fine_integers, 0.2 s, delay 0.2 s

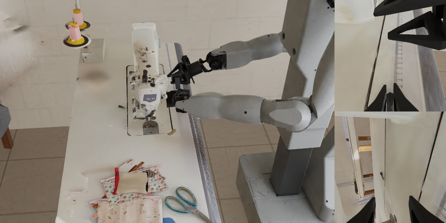R 567 -194 60, 93 4 -37, -37 -2 -93, 41. L 562 -109 27, 4 -88 -48, -100 -5 1, 9. Base. Camera 762 1348 1129, -9 -77 -63, -99 11 0
56672,-19413,6000,-15101,14411,-9858,4057,56177,-10857,2681,16193,-15264,9497,905,0,0,0

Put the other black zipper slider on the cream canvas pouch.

56683,-19415,6021,-15090,14402,-9863,4230,56296,-10838,4711,16132,-15328,9647,0,0,0,0
